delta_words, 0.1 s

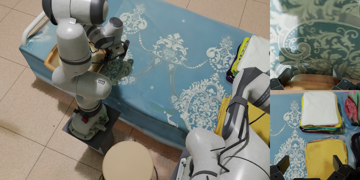R 525 847 491, 24 87 42, 87 0 -49, 88. L -163 1224 871, -20 98 5, -26 0 -97, 88. Camera 1676, 0 88 47, 100 0 0

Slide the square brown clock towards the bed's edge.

L left 28 up 1 away 9 cw 1
